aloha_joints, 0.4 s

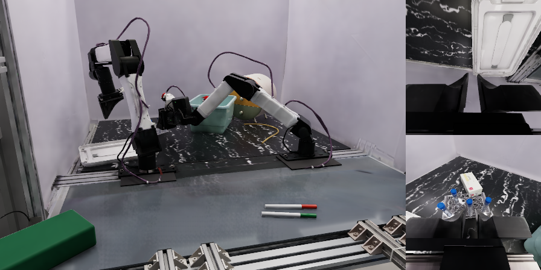R joints 59 147 100 37 28 3, 415 228 54, 85 51 -14, 52 -85 4, 26. L joints 26 110 102 -87 11 105, 312 460 140, 1 -20 -98, -98 -20 3, 23. Camera -997 335 456, 93 -21 -31, -22 -98 0
[0.461, 1.922, 1.772, -1.519, 0.187, 1.826, 0.26, 1.034, 2.560, 1.751, 0.643, 0.483, 0.057, 0.29]

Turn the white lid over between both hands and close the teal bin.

[0.325, 1.867, 1.517, -1.255, 0.024, 1.682, 0.25, 1.053, 2.416, 1.620, 0.644, 0.492, 0.061, 0.30]
